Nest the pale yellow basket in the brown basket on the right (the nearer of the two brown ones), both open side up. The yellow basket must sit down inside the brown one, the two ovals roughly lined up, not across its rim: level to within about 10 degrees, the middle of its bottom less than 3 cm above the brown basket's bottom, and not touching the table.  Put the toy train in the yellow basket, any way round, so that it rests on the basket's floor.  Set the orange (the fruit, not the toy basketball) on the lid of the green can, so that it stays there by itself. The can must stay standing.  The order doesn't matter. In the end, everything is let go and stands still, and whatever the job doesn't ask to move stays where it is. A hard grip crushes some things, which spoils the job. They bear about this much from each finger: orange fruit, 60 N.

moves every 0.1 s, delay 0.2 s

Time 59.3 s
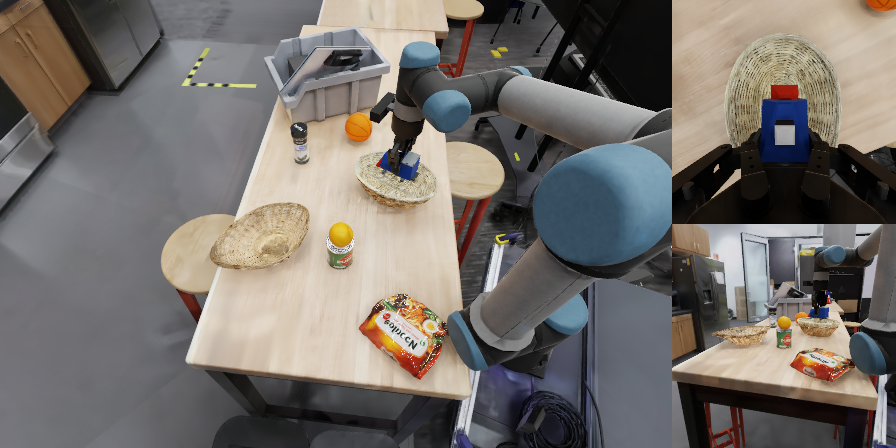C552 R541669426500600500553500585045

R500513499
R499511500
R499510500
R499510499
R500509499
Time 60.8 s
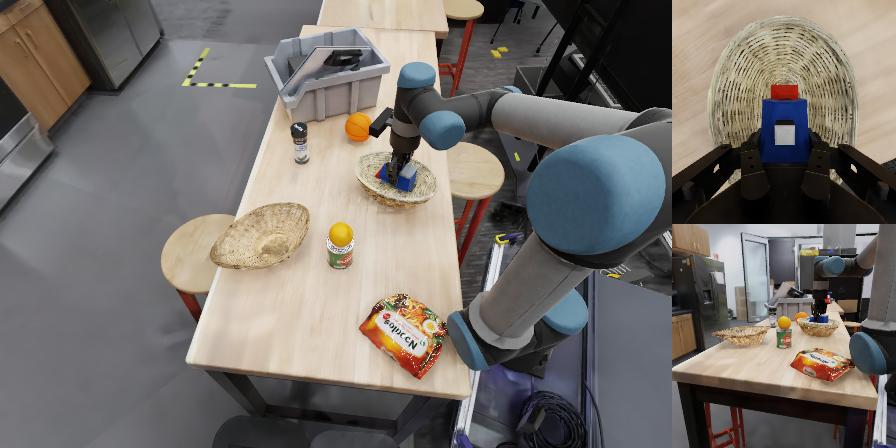C552 R541678425500600500554500584045

R500505500
R499505500
R499505499
R500504499
R500505499
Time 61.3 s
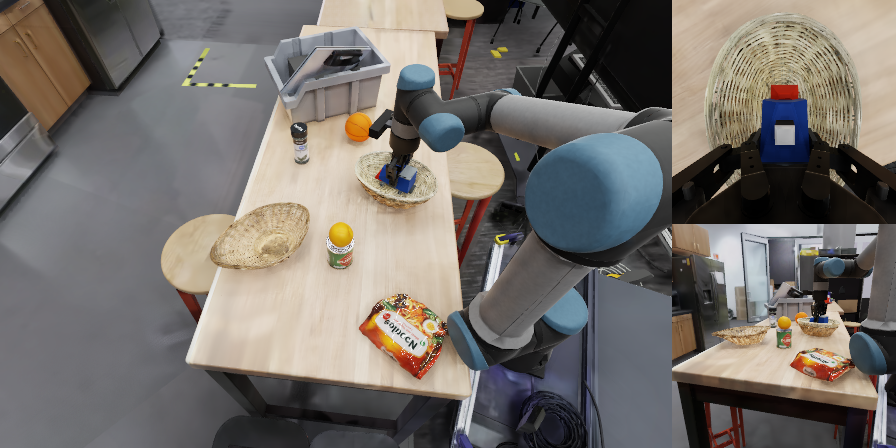C552 R541679426500600500554500584045

R500505500
R499505500
R499503500
R500503499
R500502499
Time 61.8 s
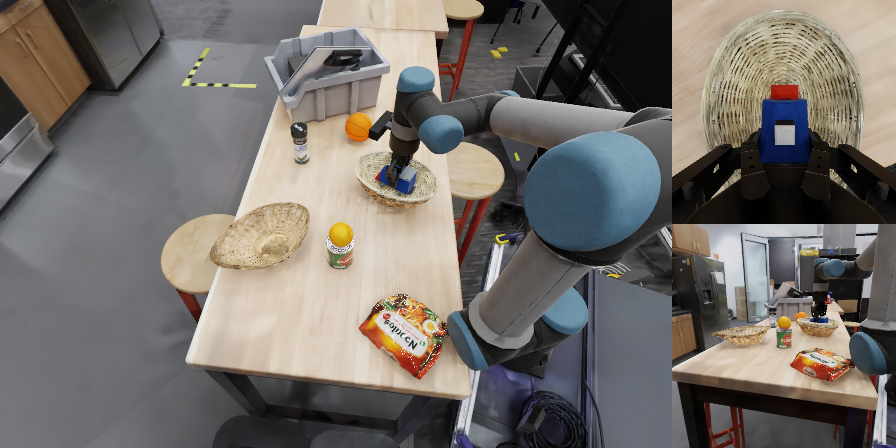C552 R541681426500600500554500584045

R500502499
hold
hold
R499500500500500500527
R499500500500500500527
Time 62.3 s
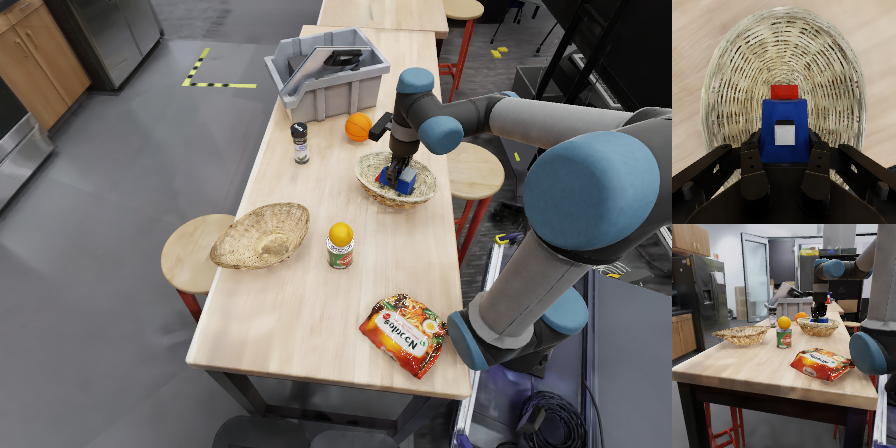C552 R541681425500600500554500584045

R500500500500500500527
R500500501500500500522
R500500501500500500511
hold
hold
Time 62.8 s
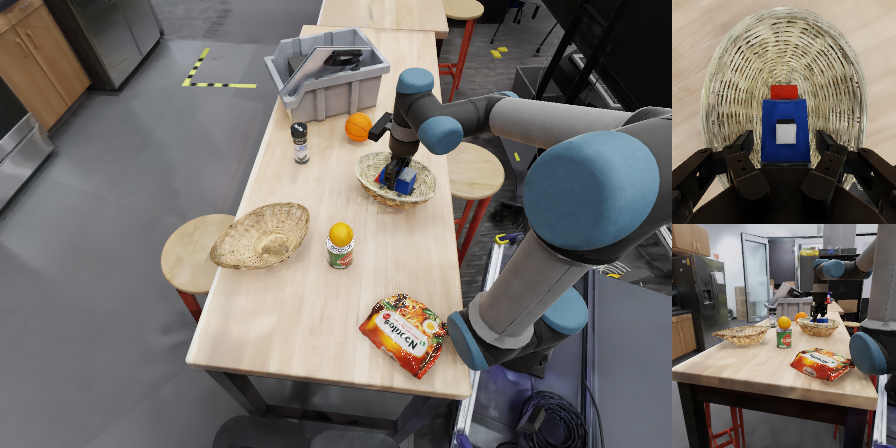C552 R541681425500600500554500584072

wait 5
R500493500
R500487500
R500483500
R500483500
R500482500
R500481500
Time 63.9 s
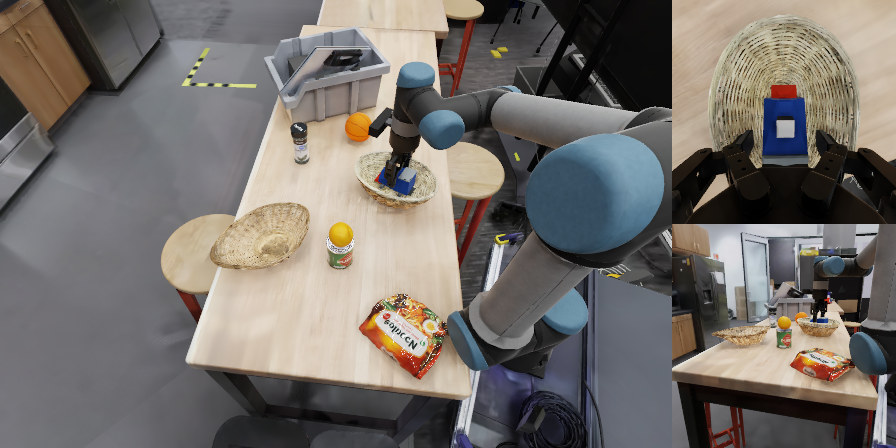C552 R541677425500600499554500584072

R500481500
R500482500
R500482500
R500482500
R500486500
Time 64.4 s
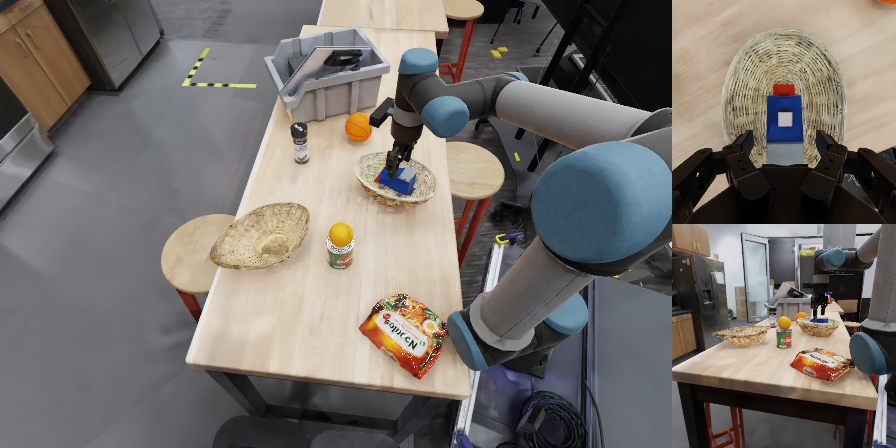C552 R541669425500600499554500584072

R500486500500500500513
R500485499500500500513
R500481500501500500512
R500486499
R500492500
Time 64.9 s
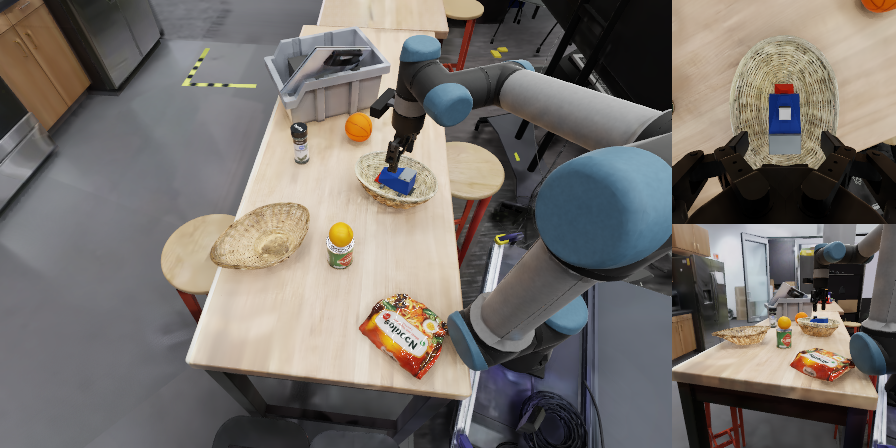C552 R541663425500600499554500584085

R500497499
hold
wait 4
R496497497
R491494495
R488491493
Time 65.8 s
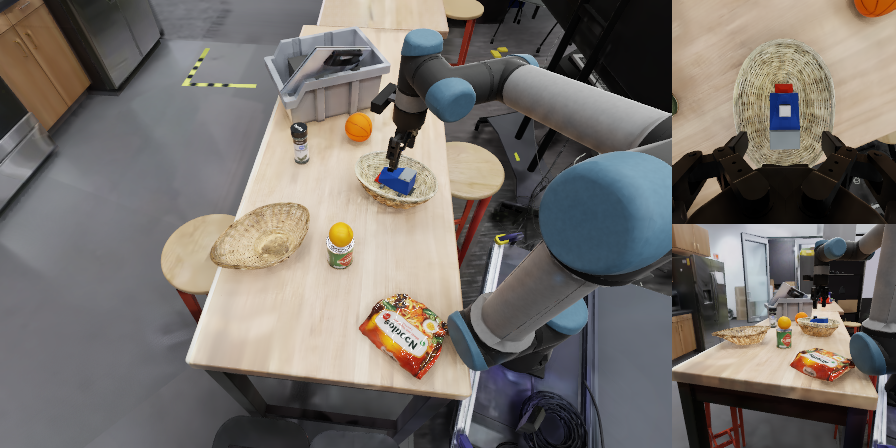C552 R541661425500600500554500584085

R487491493
R488492493
R488492493
R488492493
R488491493
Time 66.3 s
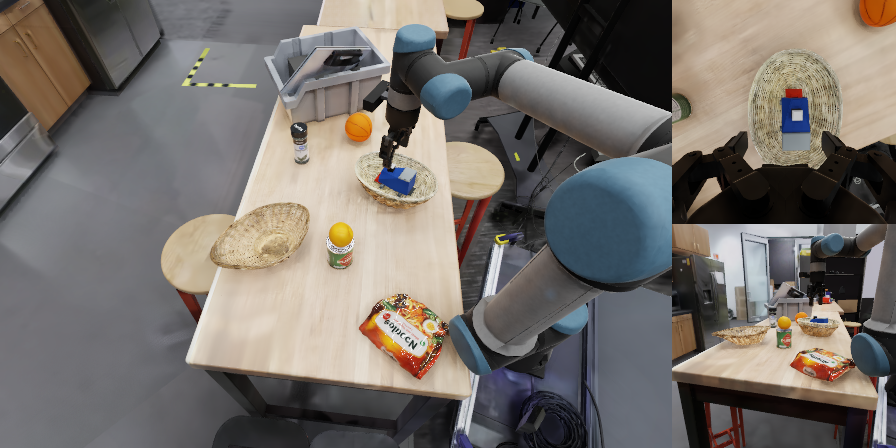C552 R536657422500600500554500584085

R488491493
R492495495
R496498498
hold
hold
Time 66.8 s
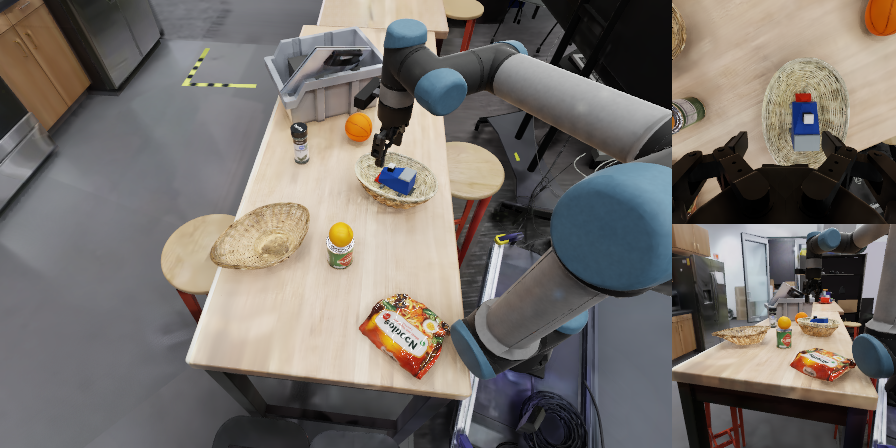C552 R531654420500600500554500584085

hold
hold
hold
hold
hold
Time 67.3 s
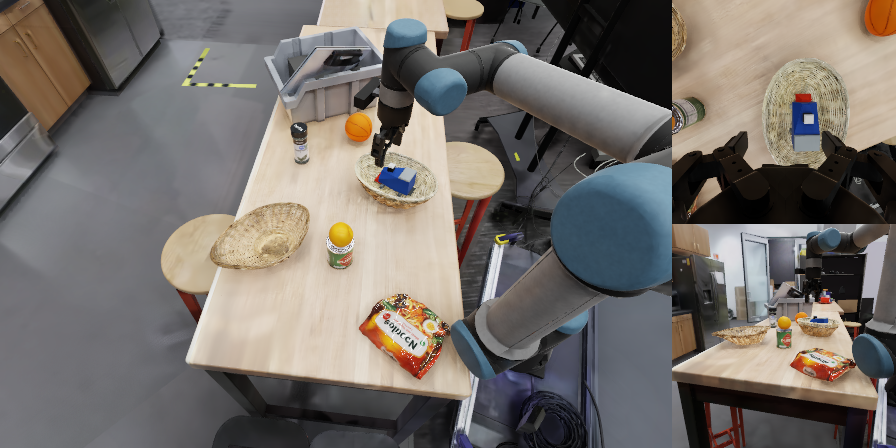C552 R531654420500600500554500584085

hold
hold
hold
hold
hold
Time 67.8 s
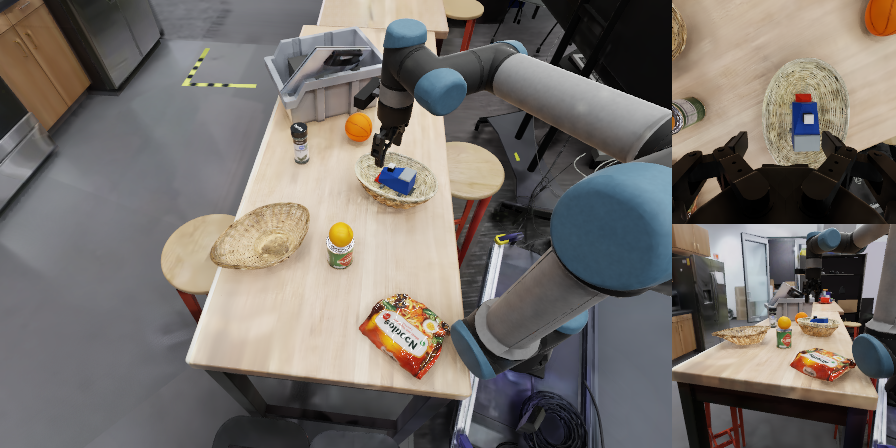C552 R531654420500600500554500584085

hold
hold
hold
hold
hold
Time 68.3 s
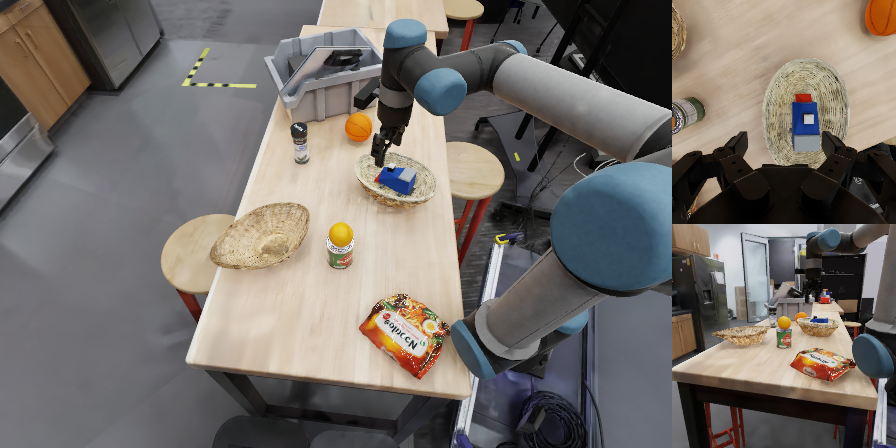C552 R531654420500600500554500584085

done
